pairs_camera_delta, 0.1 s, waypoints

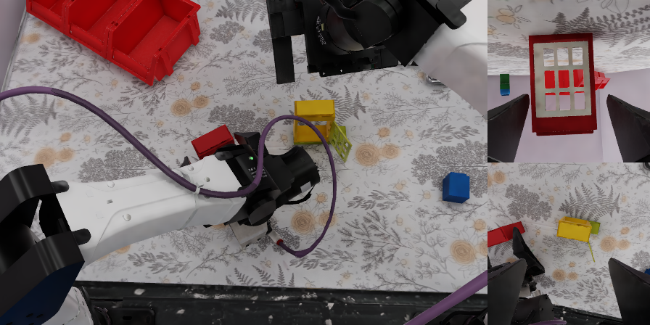R 103 -129 547, -7 -19 98, 99 -16 4, 90. L -48 -15 699, -25 -20 95, -88 45 -14, 89. Camera 705, -8 -37 -92

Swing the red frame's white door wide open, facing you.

R: position x=+15 y=+0 z=-4 rotation rx=+0.1 ry=+0.3 rz=+0.9 grip=+1 | L: position x=+1 y=-3 z=-12 rotation rx=+1.2 ry=+0.6 rz=-0.6 grip=+2
